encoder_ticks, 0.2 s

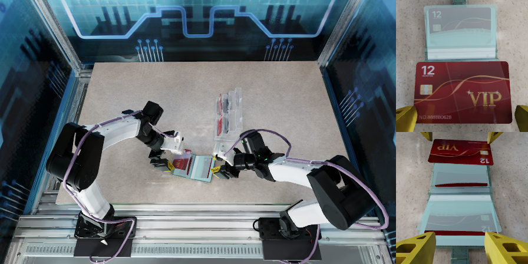R joints 31 80 24 10 -35 -33, 211 -63 64, 17 79 -59, 98 -21 1, 40. L joints -24 99 57 -40 37 75, 242 84 61, -16 -58 -80, -97 24 2, 84. Camera -169 -12 933, 51 1 -86, 1 -100 -1
2398,2958,2318,2161,1645,1675,40,1770,3177,2700,1591,2472,2906,84

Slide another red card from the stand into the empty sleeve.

2399,2963,2323,2154,1646,1678,42,1772,3170,2680,1613,2445,2890,78
